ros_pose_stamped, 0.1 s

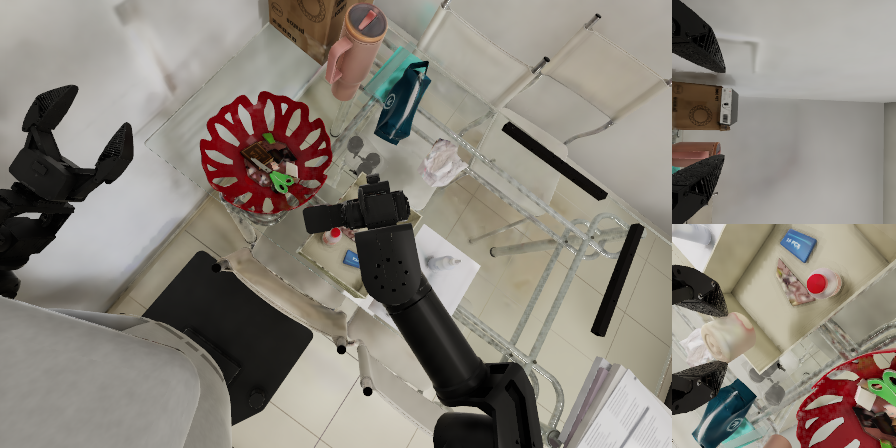R 529 -116 180, 46 0 -89, 59 75 30, 50. L 304 313 375, 96 3 29, 2 -100 3, 92. Camera 241 -66 855, 26 -2 -97, 58 -80 17
right_pose: {position: {x: 0.5289, y: -0.1164, z: 0.1798}, orientation: {x: 0.346, y: 0.908, z: 0.082, w: 0.219}}
right_gripper: {position: 0.0505}
left_pose: {position: {x: 0.3037, y: 0.3130, z: 0.3751}, orientation: {x: -0.595, y: -0.017, z: -0.804, w: 0.001}}
left_gripper: {position: 0.0924}

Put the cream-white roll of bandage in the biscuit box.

right_pose: {position: {x: 0.5389, y: -0.1491, z: 0.1273}, orientation: {x: 0.384, y: 0.894, z: 0.069, w: 0.221}}
right_gripper: {position: 0.0089}
left_pose: {position: {x: 0.3037, y: 0.3129, z: 0.3751}, orientation: {x: -0.595, y: -0.016, z: -0.804, w: 0.001}}
